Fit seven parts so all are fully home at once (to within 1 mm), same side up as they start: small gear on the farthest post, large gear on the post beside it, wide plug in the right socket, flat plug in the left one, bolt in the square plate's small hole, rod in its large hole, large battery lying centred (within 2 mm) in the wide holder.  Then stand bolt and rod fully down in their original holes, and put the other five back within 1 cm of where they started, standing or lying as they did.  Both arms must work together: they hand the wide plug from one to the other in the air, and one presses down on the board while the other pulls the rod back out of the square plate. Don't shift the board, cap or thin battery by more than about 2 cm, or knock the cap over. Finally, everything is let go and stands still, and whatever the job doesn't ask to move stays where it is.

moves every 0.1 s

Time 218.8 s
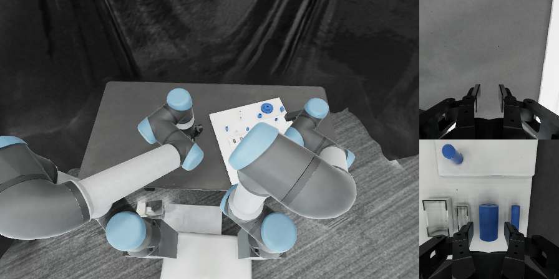C563 R589748367500600500597500525044 L473729366500600501597500525026

hold
hold
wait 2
R498496500
R492485502
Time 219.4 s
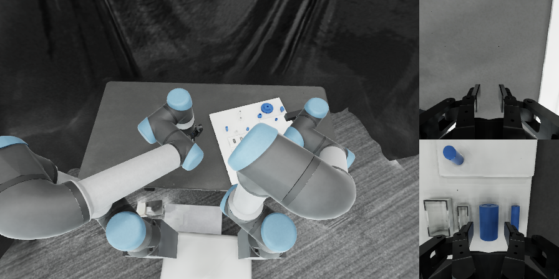C563 R589748367500600500597500524044 L473729366500600501597500525026

R483468504
R473452504
R464440501
R456432496
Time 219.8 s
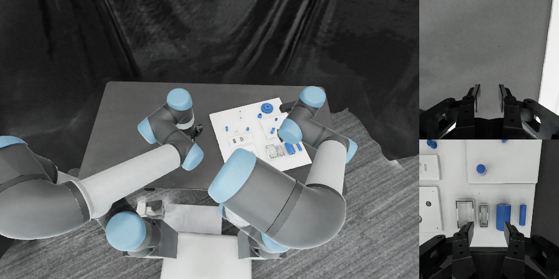C563 R578730367500600500597500524044 L473729366500600501597500525026

R451428489
R449429481
R450435475
R456445473
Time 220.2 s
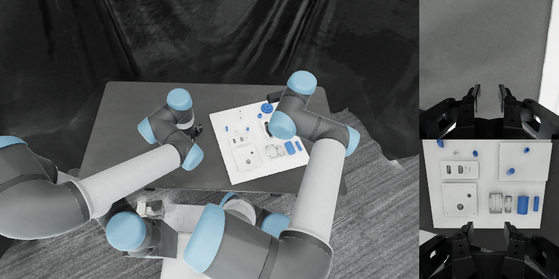C563 R560705359500600500597500524044 L473729366500600501597500525026

R465458476
R478474484
R490488493
R498497499
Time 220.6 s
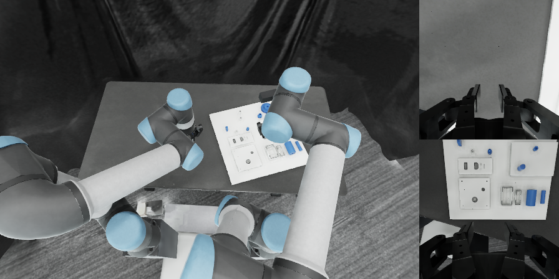C563 R553696353500600500597500524044 L473729366500600501597500525026

hold
hold
hold
hold
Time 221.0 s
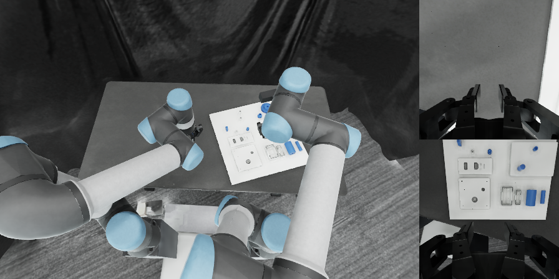C563 R553696353500600500597500524044 L473729366500600501597500525026

hold
hold
hold
hold
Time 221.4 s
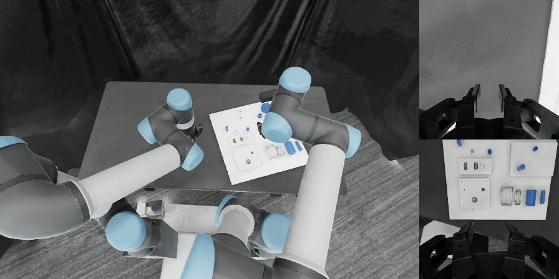C563 R553696353500600500597500525044 L473729366500600501597500525026

hold
hold
hold
hold
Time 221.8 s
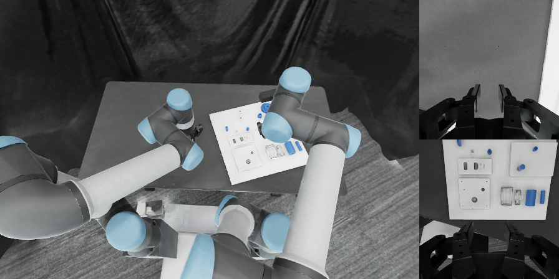C563 R553696353500600500597500525044 L473729366500600501597500525026

done
